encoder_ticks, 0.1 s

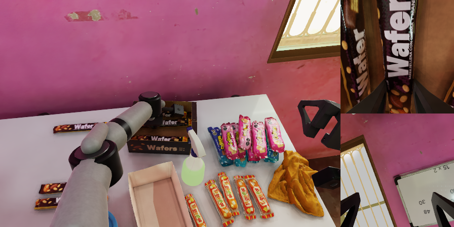R joints 39 64 126 -141 14 -51 -72, 281 -266 415, 92 2 -39, 12 93 34, 89. L joints -63 1 -69 -43 -8 26 -56, 600 48 22, 19 -1 -98, -98 9 -19, 32. Camera 11 62 778, 64 -8 -77, -13 -99 0
2497,2779,3479,445,2210,1465,1226,89,1328,2065,1268,1559,1954,2342,1405,32

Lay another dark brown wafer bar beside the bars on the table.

2498,2773,3476,444,2205,1459,1231,89,1328,2065,1268,1559,1954,2342,1405,27
